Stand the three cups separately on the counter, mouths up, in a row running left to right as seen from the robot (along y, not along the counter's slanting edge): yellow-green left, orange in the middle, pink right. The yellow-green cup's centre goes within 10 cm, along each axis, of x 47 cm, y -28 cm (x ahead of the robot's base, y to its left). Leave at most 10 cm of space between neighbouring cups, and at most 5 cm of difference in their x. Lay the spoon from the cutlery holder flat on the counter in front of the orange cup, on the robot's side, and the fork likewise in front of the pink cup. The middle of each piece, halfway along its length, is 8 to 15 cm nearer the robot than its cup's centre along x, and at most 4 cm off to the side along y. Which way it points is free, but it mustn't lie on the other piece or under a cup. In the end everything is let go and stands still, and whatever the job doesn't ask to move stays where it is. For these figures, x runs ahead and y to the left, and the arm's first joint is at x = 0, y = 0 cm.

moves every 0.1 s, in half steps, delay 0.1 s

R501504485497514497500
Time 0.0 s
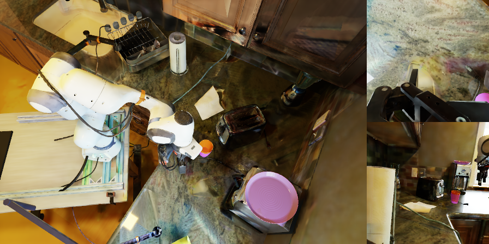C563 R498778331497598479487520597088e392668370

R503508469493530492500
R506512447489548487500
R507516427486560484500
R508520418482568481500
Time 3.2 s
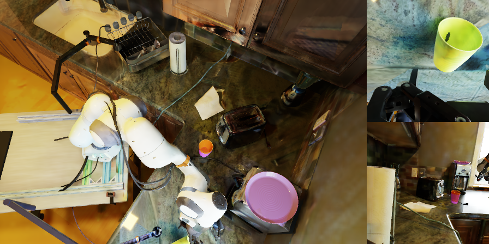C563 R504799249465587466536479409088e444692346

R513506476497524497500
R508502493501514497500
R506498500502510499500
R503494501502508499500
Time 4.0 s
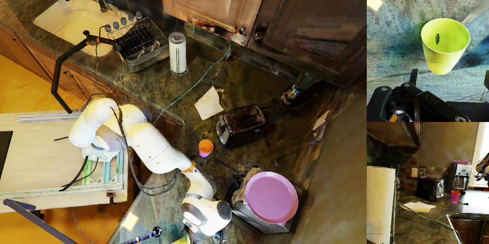C563 R505799247463587468526477406088e448696343

R499504498
hold
hold
hold
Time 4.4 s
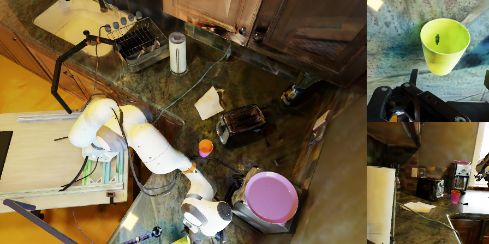C563 R505800246463587469525477406088e448697343

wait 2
R499526498
R498554494
R493578488
R492594477
R493588475
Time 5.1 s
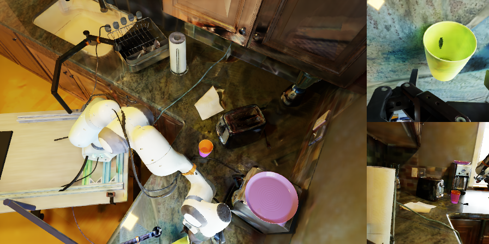C563 R504807246461587470525478406088e450700341

R493576475
R499554479
R503538484
R507520489
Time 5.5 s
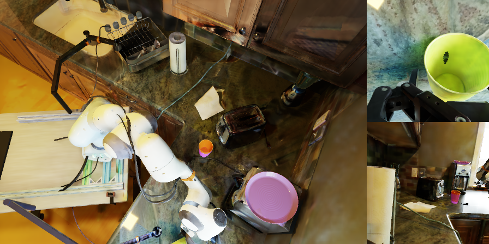C563 R502818243461587470525479406088e452704339

R510510492
R511504494
R511502494
R509504495
R509504495
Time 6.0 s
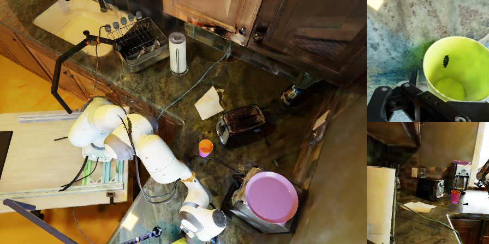C563 R502818243461587470525478406088e453705338

R505504496
R501504497
hold
hold
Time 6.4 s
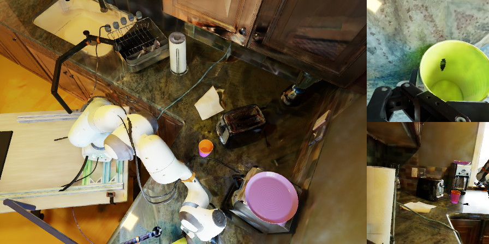C563 R503819242463587469526477406088e453705338

hold
hold
hold
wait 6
R501496502500500500460
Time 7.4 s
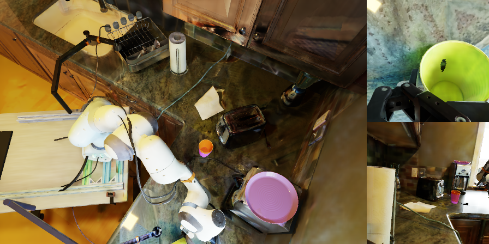C563 R503819242463587469526477406088e453705338

R501496502500500500460
R501496502500500500460
R501496502500500500460
R501496502500500500460
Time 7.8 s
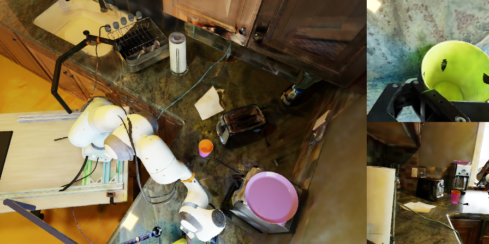C563 R503819242463587469526477406072e453705338

R501496502500500500460
R499478503500500500460
R499462503
R499438503
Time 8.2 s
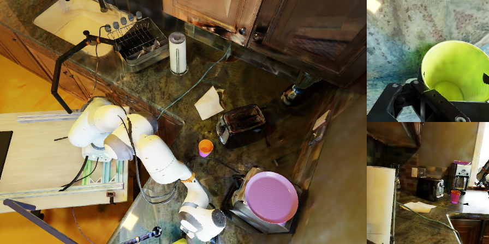C563 R503818241464588468525476406072e452704339

R495420504
R490436508
R490458508504498505490
R488484509505498507490
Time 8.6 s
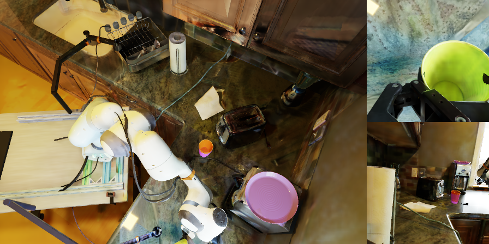C563 R504808241465588467524475406072e451701340

R488498507505498507490
R489504506505498507490
R491502505504498505490
R494500502
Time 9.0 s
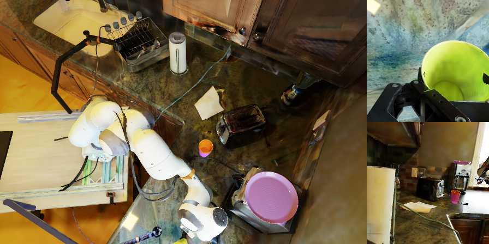C563 R503808242464588468525476406072e450700340

hold
hold
hold
hold
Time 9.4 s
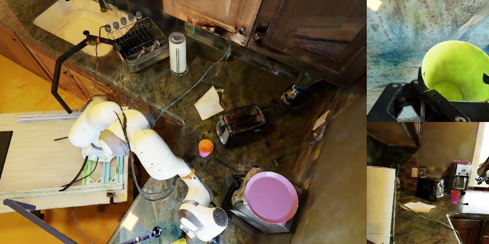C563 R503808242463588469526477406072e450700340

hold
R509498524511490494490
R514496550521478488490
R523494585535466481490
R526490612543458471490
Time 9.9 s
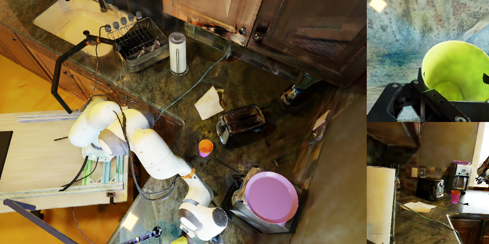C563 R505808247467591474533485407072e448697341

R527486624548452467490
R522482628549450465490
R520482629549450465490
R519484627549450465490
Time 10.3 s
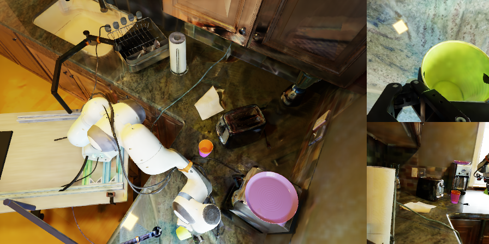C563 R510807266485599495554504416072e440690342

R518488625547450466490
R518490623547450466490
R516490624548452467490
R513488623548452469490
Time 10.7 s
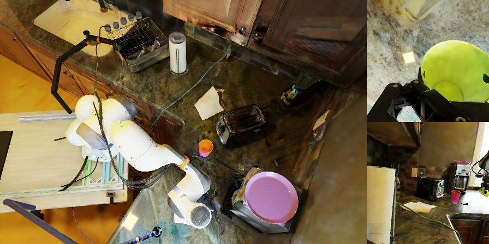C563 R515806286501598520575513436072e434686342

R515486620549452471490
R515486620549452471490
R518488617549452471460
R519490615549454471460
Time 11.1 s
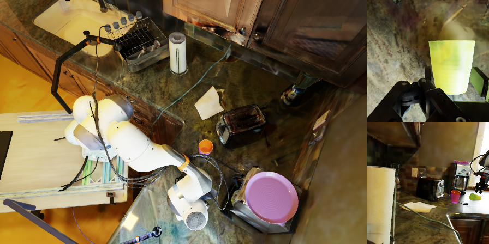C563 R518803307506588547591514462049e433685341

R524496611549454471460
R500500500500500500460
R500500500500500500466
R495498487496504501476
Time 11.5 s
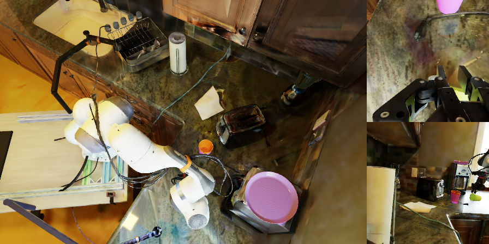C563 R520801318507580559597510476016e433686340

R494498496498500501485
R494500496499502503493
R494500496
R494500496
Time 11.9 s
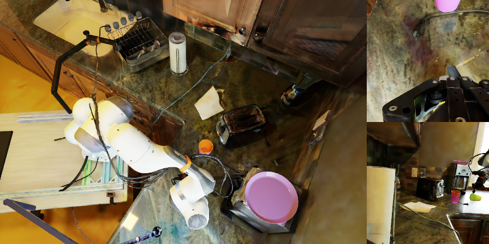C563 R520801318507580559597509477001e433686340

R495492491484504508540
R494482489470506511540
R496478484450510514540
R497476486436510517540
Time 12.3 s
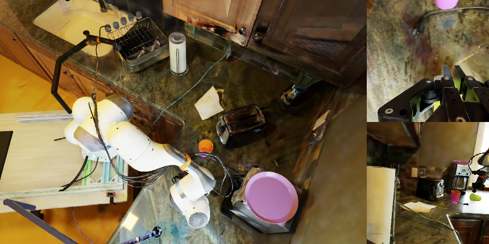C563 R520800316505585552596510474020e432684343

R496482489428512518540
R493490488424512519540
R492502484423512518540
R492510479425512515540
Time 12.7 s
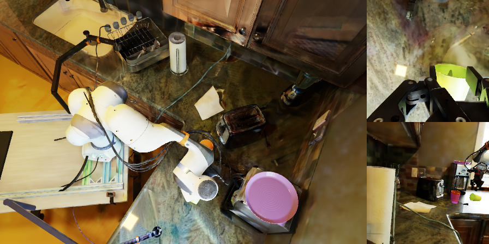C563 R521797315496598519594510466054e429679353

R494512477426512514534
R498512477428512512525
R501508478435510509517
R506506481443508508508
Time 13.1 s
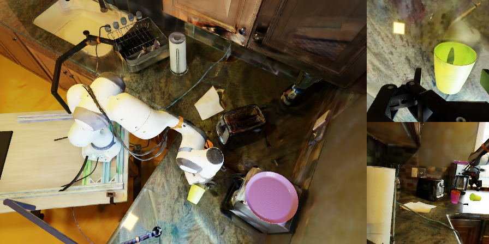C563 R519798312486598483591506458088e429677359

R507504485463504503500
R508504486478502499500
R505504485489502500500
R505504485494500500500
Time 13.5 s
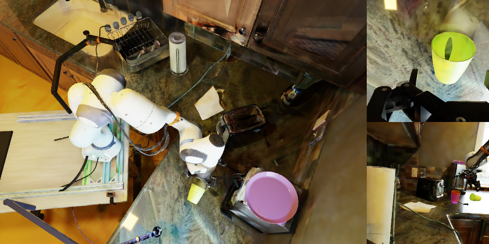C563 R520798312485594471590501456088e430677361

R507506489494498500500
R508506493494498500500
R509506497
R508506499
